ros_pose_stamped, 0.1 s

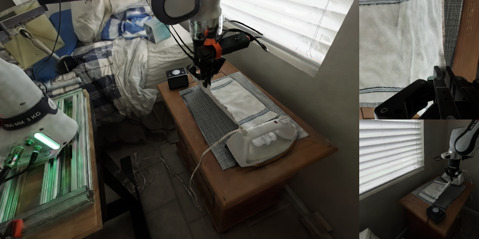R 521 -63 159, -1 0 -100, -100 5 1, 9. Camera 266 -504 542, 19 65 -74, 90 -42 -14
pose: {position: {x: 0.5207, y: -0.0627, z: 0.1588}, orientation: {x: 0.691, y: -0.723, z: -0.004, w: 0.003}}
gripper: {position: 0.0088}

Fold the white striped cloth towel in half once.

pose: {position: {x: 0.5622, y: -0.0653, z: 0.1677}, orientation: {x: 0.687, y: -0.725, z: -0.027, w: 0.023}}
gripper: {position: 0.0003}
